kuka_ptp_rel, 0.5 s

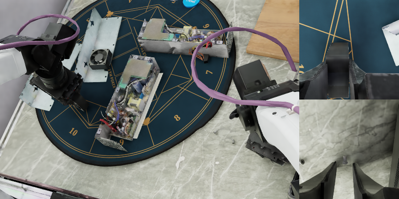R joints 24 90 49 -39 10 48, 238 -200 15, 22 -10 -97, -41 -91 0, 21. L joints -11 101 69 -52 -30 -76, 334 294 55, 19 47 -86, 92 -39 -1, 24. Camera 5 -206 701, 42 36 -83, 19 -93 -31

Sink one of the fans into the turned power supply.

R: PTP_REL {A1 -0.15, A2 0.18, A3 1.04, A4 -0.84, A5 -0.02, A6 -0.13}
R: GRIP(19.7)
L: PTP_REL {A1 0.21, A2 0.70, A3 -1.04, A4 1.80, A5 0.08, A6 0.20}
L: GRIP(16.9)
